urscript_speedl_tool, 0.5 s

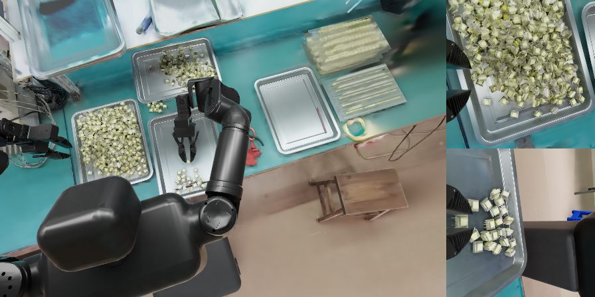R -141 1017 262, 6 55 -84, -100 1 -6, 17. L -570 908 263, 26 97 1, 2 0 -100, 26. Camera 1062, 0 96 29, 100 0 0

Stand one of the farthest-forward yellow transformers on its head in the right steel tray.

speedl(in_tool([-0.014, -0.159, -0.109, -0.11, -0.58, 0.49]), a=5) # right
rq_move(255) # right
speedl(in_tool([0.000, 0.000, 0.000, 0.00, 0.00, 0.00]), a=5) # left
rq_move(181) # left
